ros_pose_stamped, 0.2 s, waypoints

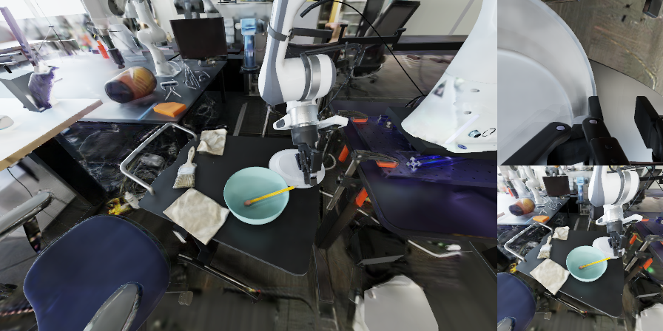R 300 102 29, -21 63 -75, -22 71 67, 30. Camera 430 471 437, 11 -71 -70, -99 -14 -2
pose: {position: {x: 0.3000, y: 0.1018, z: 0.0289}, orientation: {x: 0.140, y: -0.924, z: -0.351, w: 0.063}}
gripper: {position: 0.0296}

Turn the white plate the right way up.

pose: {position: {x: 0.3114, y: 0.0835, z: 0.0258}, orientation: {x: 0.139, y: -0.922, z: -0.356, w: 0.054}}
gripper: {position: 0.0299}
